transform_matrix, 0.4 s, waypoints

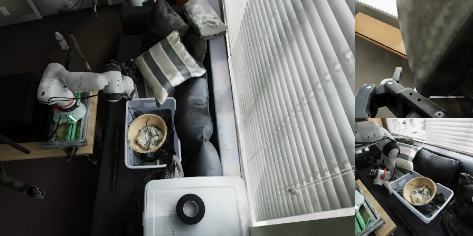R 415 465 294, 58 76 28, 45 -1 -89, 87. Camera 660 -790 1707, 2 45 -89, 100 -6 0
matrix: 0.677 0.448 0.584 0.415 -0.650 -0.010 0.760 0.465 0.346 -0.894 0.285 0.294; gripper: 0.087

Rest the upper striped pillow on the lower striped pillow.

matrix: 0.844 0.430 0.319 0.364 -0.343 -0.023 0.939 0.459 0.411 -0.903 0.128 0.277
